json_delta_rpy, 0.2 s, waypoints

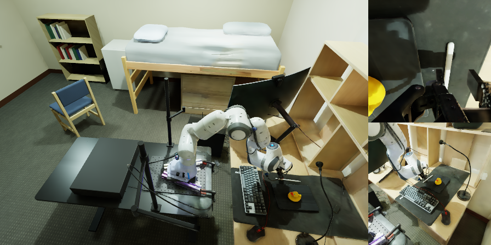R 673 25 55, 44 -2 -90, 5 100 1, 35. Camera 50 -756 1233, -7 73 -68, 99 10 0

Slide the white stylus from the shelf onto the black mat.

{"arm": {"position": {"x": -31.7, "y": -1.1, "z": 64.9}, "rotation": {"roll": -0.6, "pitch": 0.3, "yaw": 0.9}, "grip": 0.57}}
